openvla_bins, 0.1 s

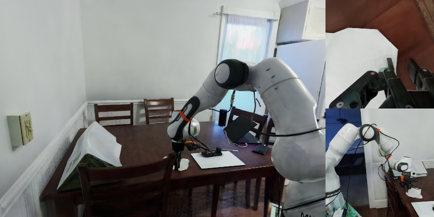R 86 347 1081, -2 98 22, -34 20 -92, 28. Camera 598, 2 -98 -22

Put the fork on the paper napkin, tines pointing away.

131 118 127 130 127 129 82
